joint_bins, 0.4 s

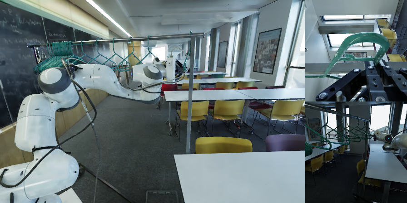R joints -117 -43 86 -103 -27 200 -20, 785 -68 652, 93 -36 0, 0 0 -100, 9. Camera -21 -535 731, 70 65 -29, 67 -74 -3

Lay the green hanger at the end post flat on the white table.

128 128 128 128 128 128 128 0
